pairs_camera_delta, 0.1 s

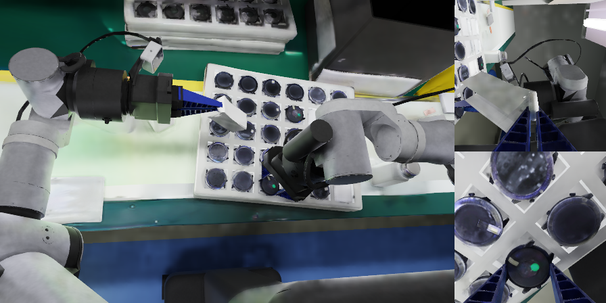R 105 78 713, -20 28 94, 65 75 -9, 48. L -19 -84 543, 98 1 20, 19 -28 -94, 8. Camera 739, 19 -28 -94

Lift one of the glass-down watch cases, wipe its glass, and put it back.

R: position x=+2 y=-2 z=+3 rotation rx=+0.2 ry=+0.2 rz=+0.2 grip=-17 | L: position x=+0 y=+0 z=+0 grip=-8
